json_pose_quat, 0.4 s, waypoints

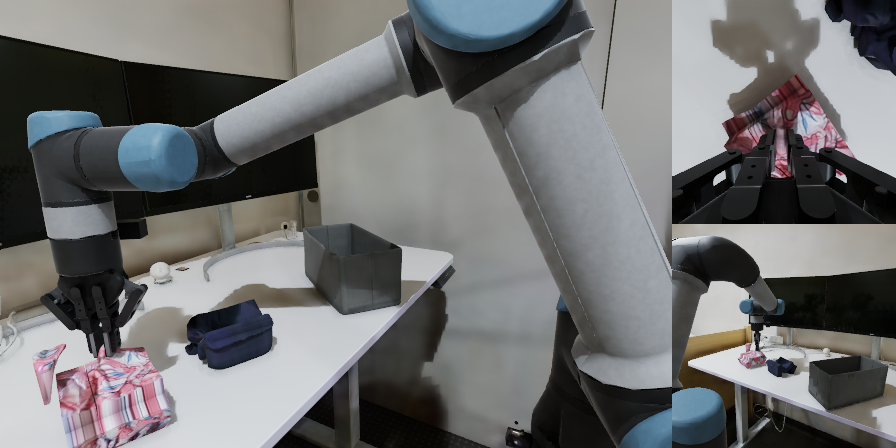R 577 341 101, -1 0 -100, -80 -61 1, 9. Camera 47 555 366, 54 -81 -22, -84 -55 -3
{"arm": {"position": [0.577, 0.341, 0.101], "rotation": [0.001, 0.896, -0.444, -0.006], "gripper": 0.009}}

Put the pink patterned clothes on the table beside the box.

{"arm": {"position": [0.575, 0.341, 0.103], "rotation": [0.001, 0.896, -0.445, -0.006], "gripper": 0.000}}
